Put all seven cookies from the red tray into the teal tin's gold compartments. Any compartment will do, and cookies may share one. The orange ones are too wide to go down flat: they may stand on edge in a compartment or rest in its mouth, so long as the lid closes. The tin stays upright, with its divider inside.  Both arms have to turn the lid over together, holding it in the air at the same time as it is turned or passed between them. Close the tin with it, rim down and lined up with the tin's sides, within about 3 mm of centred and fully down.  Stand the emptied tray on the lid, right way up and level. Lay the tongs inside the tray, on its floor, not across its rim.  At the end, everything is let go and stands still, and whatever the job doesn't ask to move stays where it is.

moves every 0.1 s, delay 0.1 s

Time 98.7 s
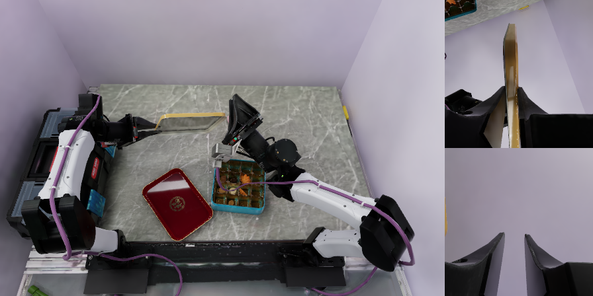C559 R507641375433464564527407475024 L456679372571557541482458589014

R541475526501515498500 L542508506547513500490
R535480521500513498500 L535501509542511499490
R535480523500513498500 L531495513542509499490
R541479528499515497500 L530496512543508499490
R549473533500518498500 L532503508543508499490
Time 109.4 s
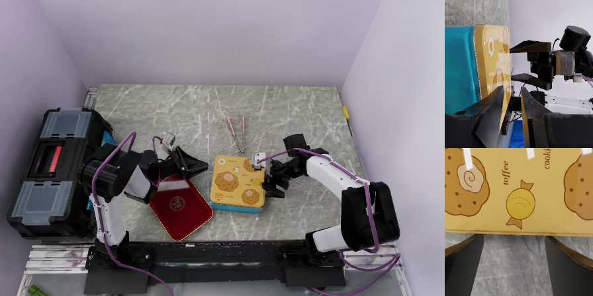C559 R540731351437578503509503600070 L490717365589508545511401496022

R498497505 L496510491495501502500
R498497505 L496510491495501502500
R499497503 L496509493496501502500
R499497503 L497505495497501501500
R499498502 L499502497
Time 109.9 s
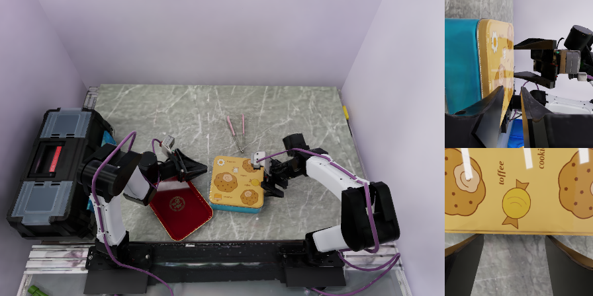C559 R540731351437577505510502600070 L489719363589511545512401500022

R499498502 L500500497
R500498501 L501499498
hold
hold
hold
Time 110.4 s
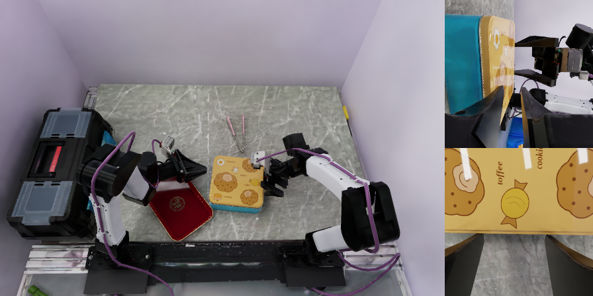C559 R540730352437577505510501600070 L488720362589512544513401501022

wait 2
R510499496499499500500 L500493500504500502500
R521498492499498500500 L499486500508500503500
R526483496502504500500 L495496511516501515504
R527468499504511500500 L491511523521501528500
R516464524502525496491 L485529532521502538500
R510470548498538491491 L481538537520502543500
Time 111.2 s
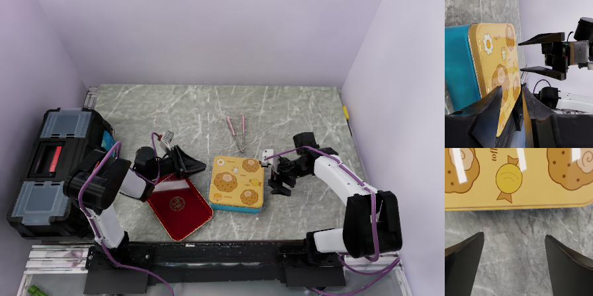C559 R546725353438577512516497599069 L487716365588515544525405484025

R502488565491549490493 L478540528515503540500
R495503572489554490500 L477540518510504536500
R487509573491557495500 L474537508508508535500
R482506576497559498500 L471532504508511536500
R476502577503559503500 L464525498510517540500
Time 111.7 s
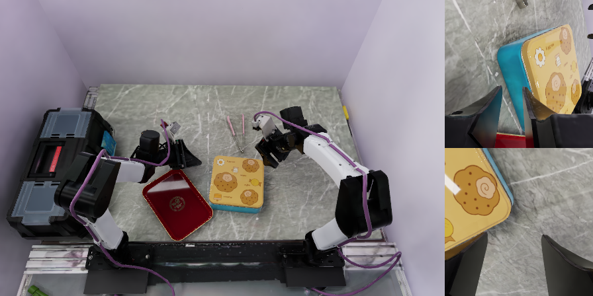C559 R542719377459585533562499579062 L481726373579542544559427464025

R471501577507559506500 L457520492510523543500
R465504574510555510500 L451513482508529544500
R461507572511552512500 L448507474506534543500
R466518564509539509500 L446499467503537539500
R471526559507528506500 L445492462500538536500
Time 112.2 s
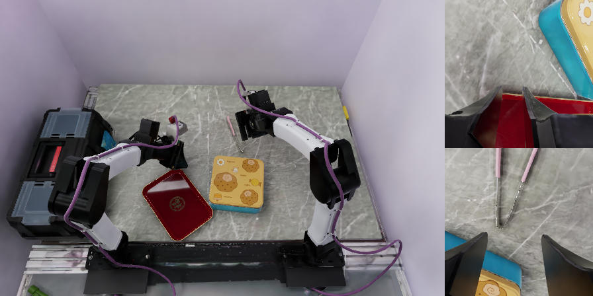C559 R526721402480581555595502532062 L468729371565570531568465436025

R484527545504517502500 L444500471494527528500
R493525532503510500500 L444510480490515521500
R499515519503506499500 L453520488488504513500
R501505513503505499500 L465525494487497508500
R502500511504504499500 L482519496489498505500
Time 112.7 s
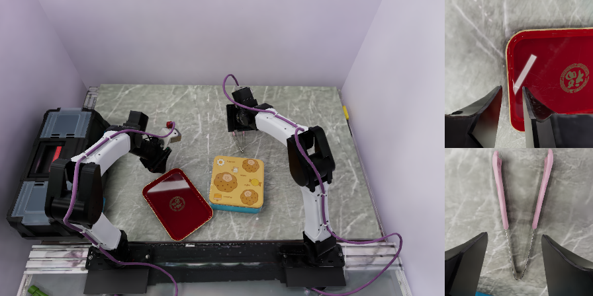C559 R519730414486580558599505517062 L450729365550585515559480422025

R503500510504504499500 L492510498493499503500
R504504506502503498500 L496504500496500502500
R504505506502503498500 L497501501497499502500
R503505505502502498500 L497501501497499502500
R502505504 L497501501496499502500
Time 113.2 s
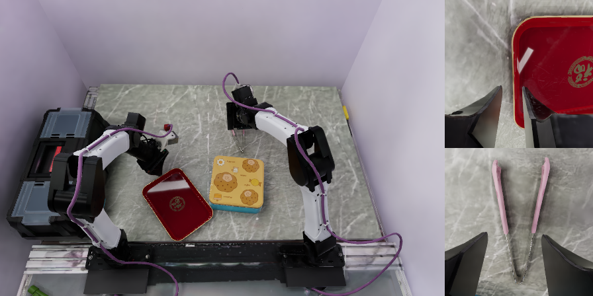C559 R519730416488579561599504515062 L447732365548587512559478423025

R501502502 L497502500497499502500
L498504498496499501500
L498503496497499501500
R500501498 L499502498
R500501498
